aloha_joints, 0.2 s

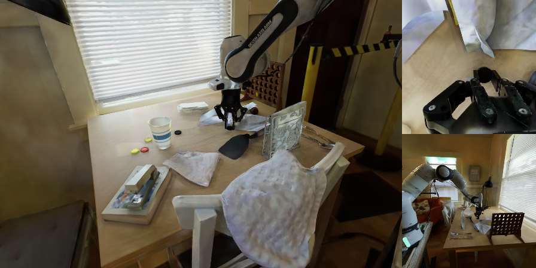R joints 9 42 -3 -98 3 140 -104, 669 85 35, 1 1 -100, -94 -34 -1, 29. Camera 167 734 441, 64 -61 -47, -71 -70 -6
[0.164, 0.732, -0.048, -1.704, 0.059, 2.448, -1.815, 0.33]

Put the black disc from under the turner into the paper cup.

[0.184, 0.681, -0.062, -1.722, 0.051, 2.399, -1.774, 0.00]
